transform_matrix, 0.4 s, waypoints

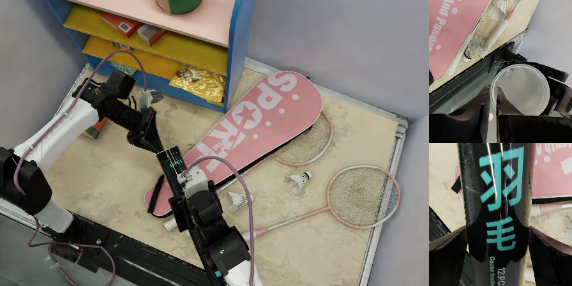R 200 -11 169, 35 61 -72, 75 -63 -17, 66. L 308 129 187, 2 -81 -59, 28 -56 78, 6. Camera 135 -106 1047, 27 11 -95, 39 -92 0
right matrix: 0.556 0.754 0.350 0.200 0.480 -0.635 0.605 -0.011 0.678 -0.168 -0.715 0.169; gripper: 0.066
left matrix: 0.961 0.276 0.022 0.308 0.179 -0.558 -0.811 0.129 -0.212 0.783 -0.585 0.187; gripper: 0.006

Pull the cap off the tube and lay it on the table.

right matrix: 0.552 0.754 0.356 0.199 0.475 -0.635 0.610 -0.012 0.686 -0.167 -0.708 0.170; gripper: 0.026
left matrix: 0.974 0.225 0.008 0.315 0.148 -0.612 -0.777 0.134 -0.170 0.758 -0.630 0.189; gripper: 0.000
